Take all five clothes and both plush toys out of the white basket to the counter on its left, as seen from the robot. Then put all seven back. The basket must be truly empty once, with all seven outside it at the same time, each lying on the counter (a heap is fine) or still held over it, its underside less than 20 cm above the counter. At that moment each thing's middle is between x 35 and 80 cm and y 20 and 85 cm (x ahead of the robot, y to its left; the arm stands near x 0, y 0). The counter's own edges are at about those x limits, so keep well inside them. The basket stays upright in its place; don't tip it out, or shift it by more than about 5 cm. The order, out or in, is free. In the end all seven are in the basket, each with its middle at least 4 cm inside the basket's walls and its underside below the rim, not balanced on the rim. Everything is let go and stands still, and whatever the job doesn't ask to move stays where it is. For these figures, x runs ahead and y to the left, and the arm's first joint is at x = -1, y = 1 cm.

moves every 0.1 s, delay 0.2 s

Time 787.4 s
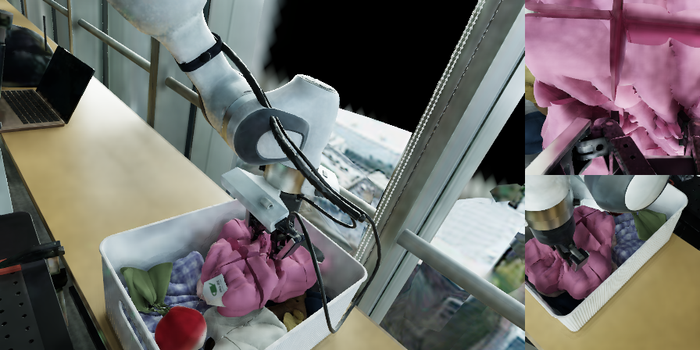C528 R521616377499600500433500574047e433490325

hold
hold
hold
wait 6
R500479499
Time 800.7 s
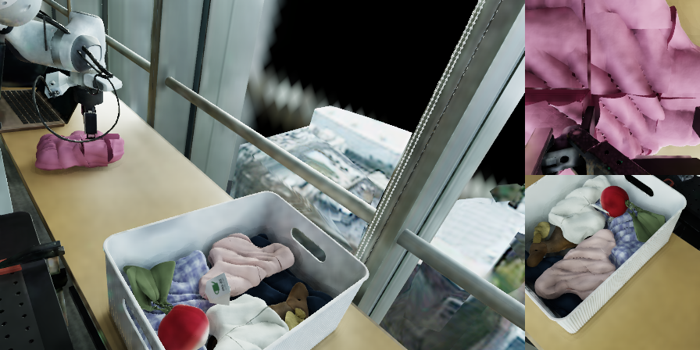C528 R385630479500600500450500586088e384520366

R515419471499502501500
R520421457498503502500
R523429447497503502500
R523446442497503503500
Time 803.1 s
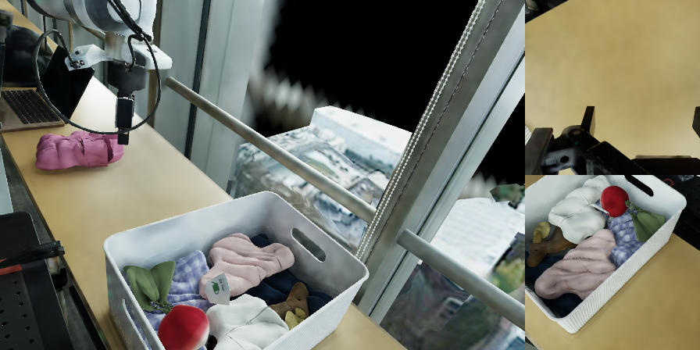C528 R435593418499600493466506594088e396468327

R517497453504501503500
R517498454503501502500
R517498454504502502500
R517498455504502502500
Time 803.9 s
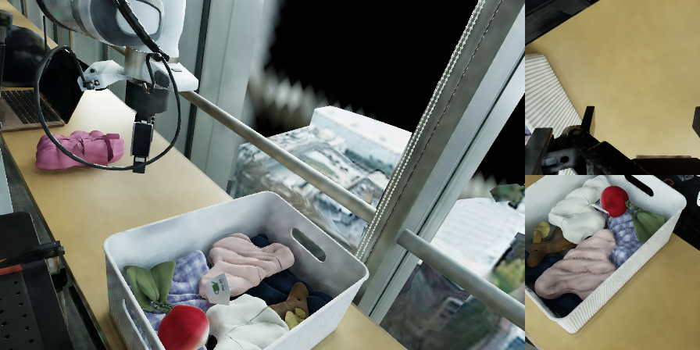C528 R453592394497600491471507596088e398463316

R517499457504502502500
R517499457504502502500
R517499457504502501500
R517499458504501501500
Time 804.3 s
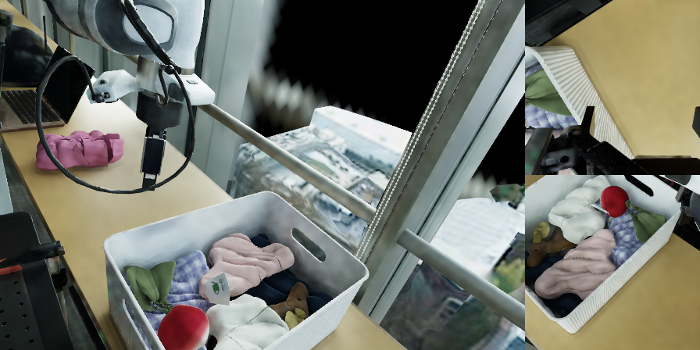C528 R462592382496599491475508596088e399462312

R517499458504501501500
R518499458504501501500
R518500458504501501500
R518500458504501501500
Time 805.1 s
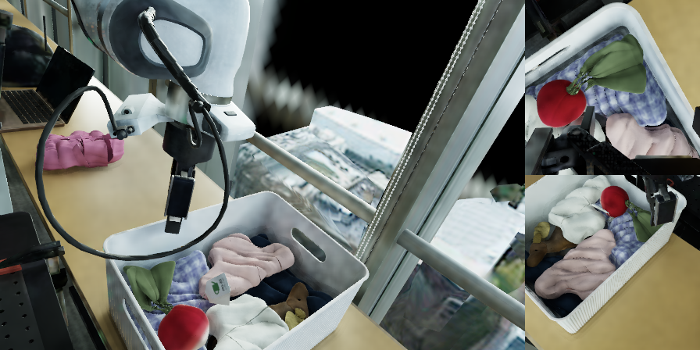C528 R480592358494599490481508598088e402461306

R518501460503501501500
R511501472503500500500
R510503476503500500500
R510505479
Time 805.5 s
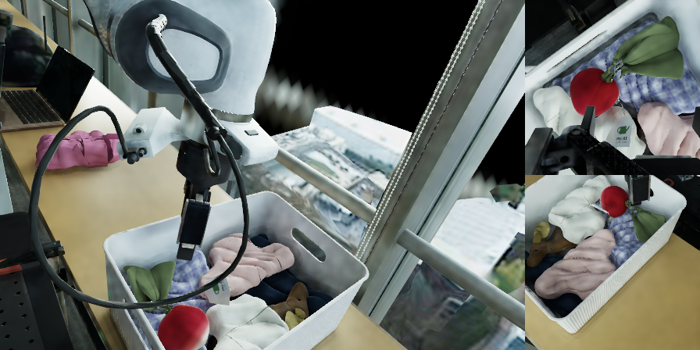C528 R487592346493599491484508598088e404461304

R511506479503499500500
R508506484
R508507487
R508508491503499500500
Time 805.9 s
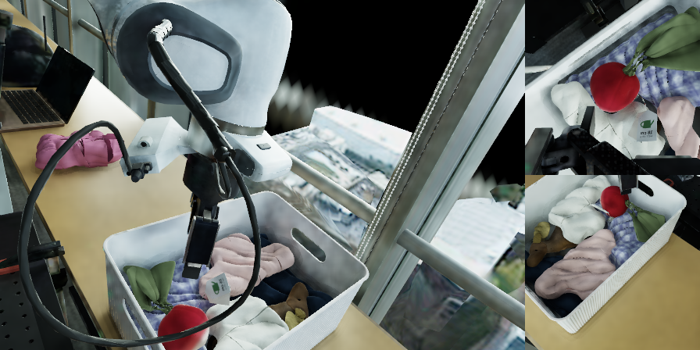C528 R490592339493599491485508598088e405461303

R508509492
R508509492
R508509493503500500500
R507509494503500500500
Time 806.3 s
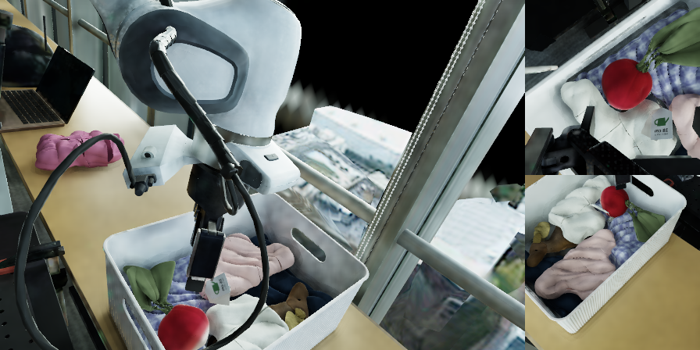C528 R492593336492599490485509598088e406462303

R507508495503500500500
R506508495504499500500
R504507497504499500500
R503506499504499499500
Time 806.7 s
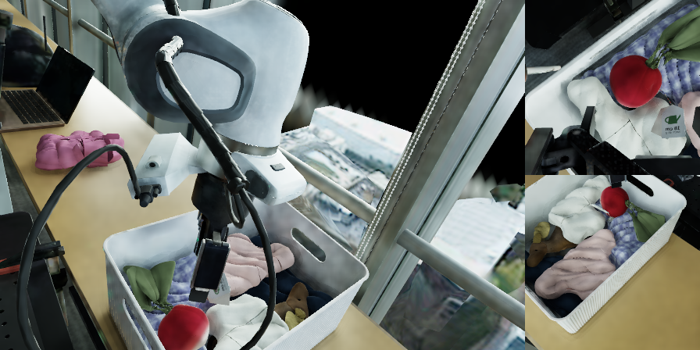C528 R494594334492599489486509599088e408462304

R502505501504499499500
R501505502504499499500
R501505502504499500500
R500505502504499500500
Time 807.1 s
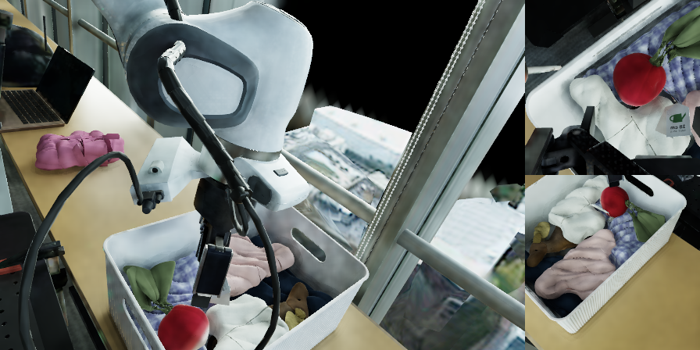C528 R495595333492599490486509599088e408463304

R500504501503499500500
R499503500
R498502501
R497501502
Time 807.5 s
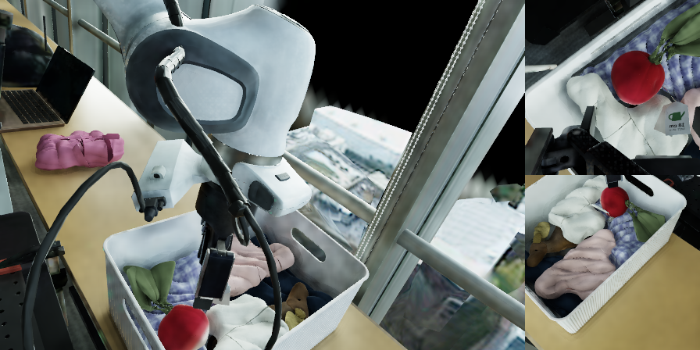C528 R496595333492599492485507599088e409463304

R496500502
R497500501
R498499500
R499498499
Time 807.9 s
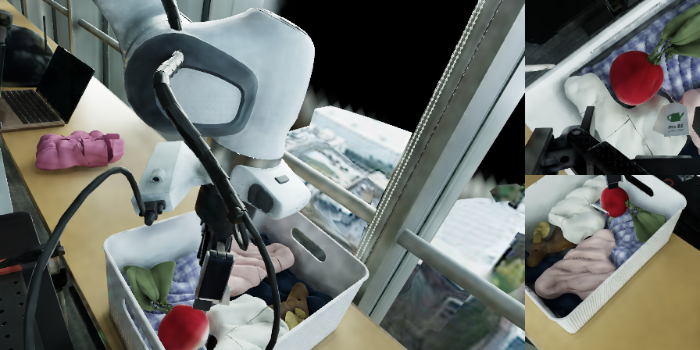C528 R495596334492599493485506599088e409463304

R499498499
R499498499
R499498500
R499498500
R499498500
R499498500
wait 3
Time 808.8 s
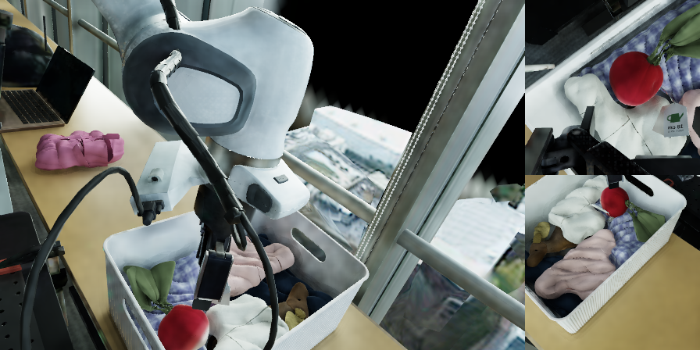C528 R495596334492599493485506599088e409463304

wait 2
R498513501
R496524502500498500500
R496535502
R497543502500497500500
R499547500
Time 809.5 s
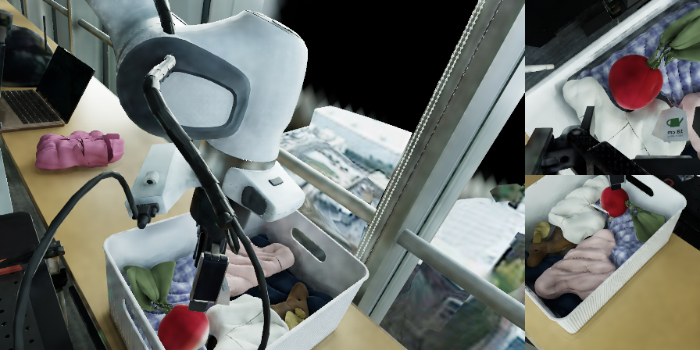C528 R493599334492599493484506599088e410463304

R501545499
R503535499
R504530499
R505526499
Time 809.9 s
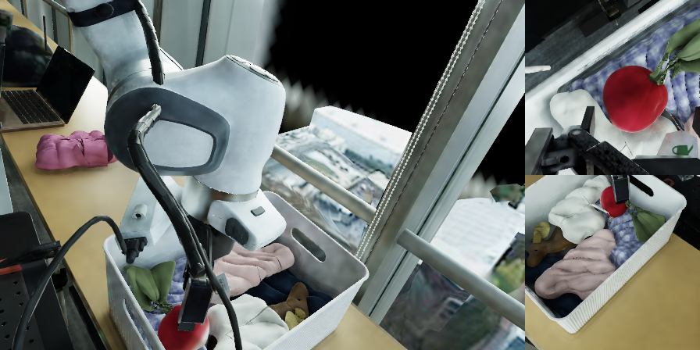C528 R491611334492599493483506598088e414467308

R504523499
R504521499
R504519499
R504517500
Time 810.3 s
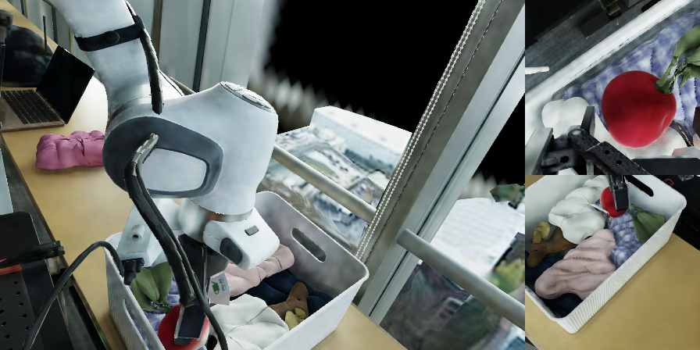C528 R491616333492599493483506598088e417469310

R504517500
R504516500
R504515500
R504514500
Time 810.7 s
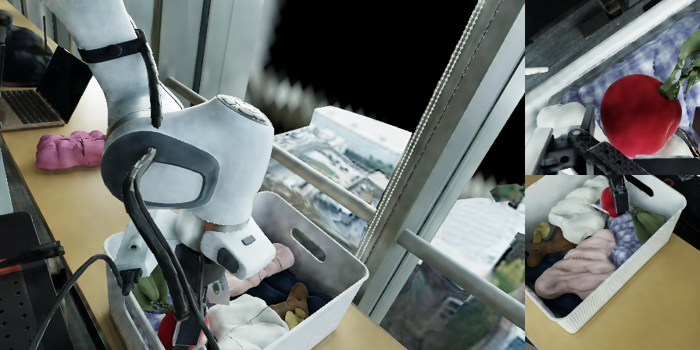C528 R491619333492599493483506598088e418470312

R505511500500499500460
R505509500500499500460
R505507500500499500460
R505506500500499500460
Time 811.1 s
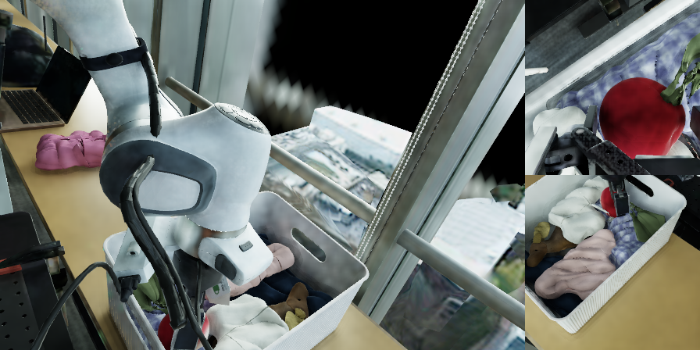C528 R491621333492599493483506598074e419471312

R505506500500499500460
R505506500500499500460
R505505500500499500460
R505504500500499500460
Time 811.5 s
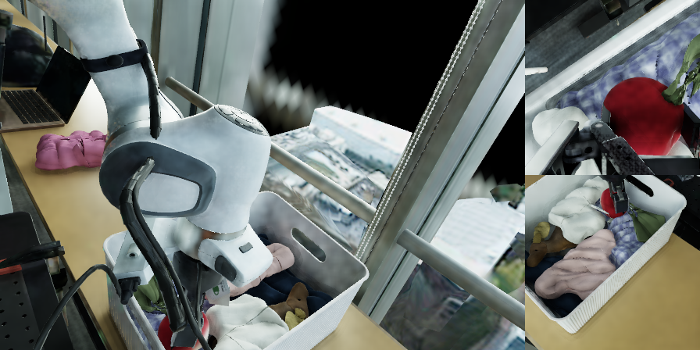C528 R491622333492599493482506598062e420471313

R504503500
R503502500
R502501500
hold
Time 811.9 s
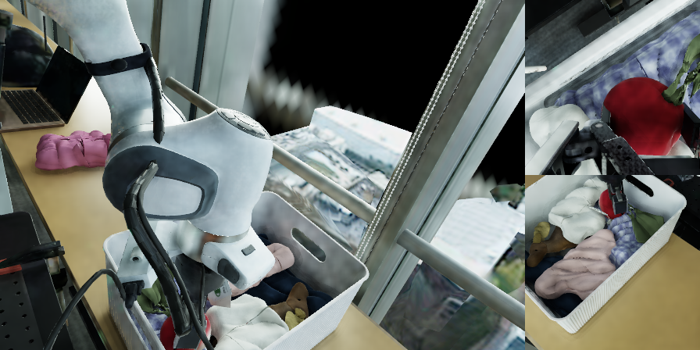C528 R492622333492599493481506598062e420472313

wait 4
R502479501
R503457502
R503435503
R500418501
R495409501
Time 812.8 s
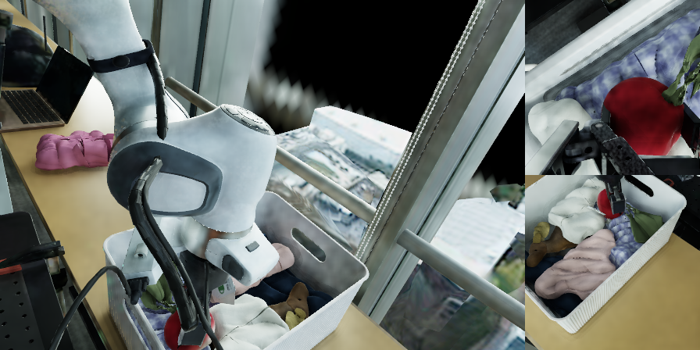C528 R494618335493600494481505598062e418470311

R489430498
R485432499497502501490
R480441507497502501490
R478442515497503501490
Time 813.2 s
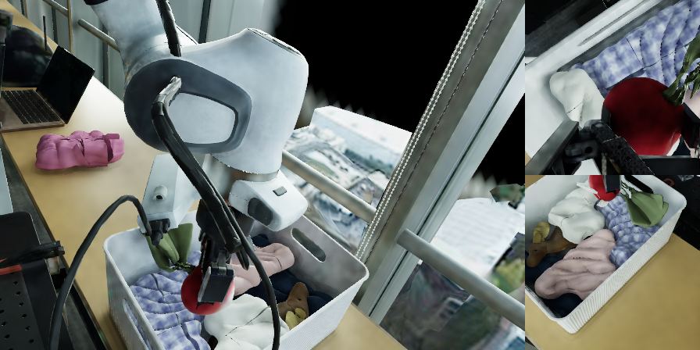C528 R496597337494600496480503598062e410463304

R480456513497503501490
R483471505496502501490
R486484497496502501490
R488490493496502501490
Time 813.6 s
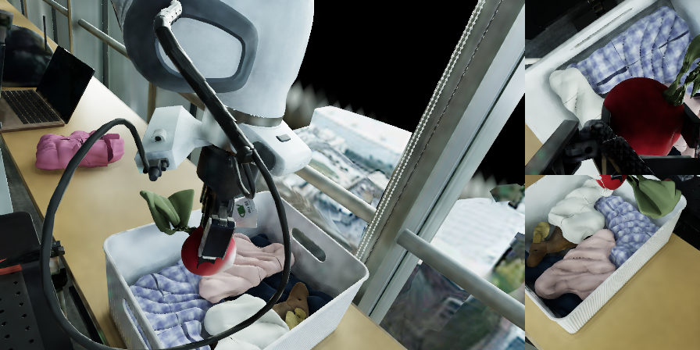C528 R493585342494600497482502598062e404460301

R489492492496501501490
R489492492496501501490
R490492494497501501490
R492493497
